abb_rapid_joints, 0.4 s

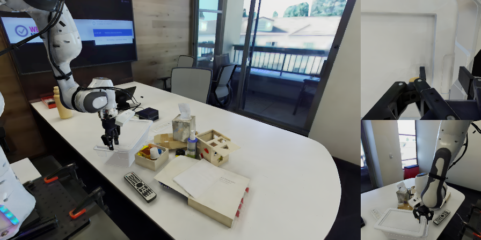R joints 27 32 -4 -137 11 169 -107, 441 175 121, 0 -1 -100, -88 -48 0, 49. Camera 40 -595 650, 69 57 -43, 64 -77 0
MoveAbsJ [27.2,32.4,-3.7,-137.4,10.5,169.2,-106.6], vmax, fine, tool0;
g_MoveTo 49.3;

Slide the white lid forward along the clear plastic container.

MoveAbsJ [26.6,33.5,-3.1,-137.1,11.0,170.2,-106.6], vmax, fine, tool0;
g_MoveTo 0.0;
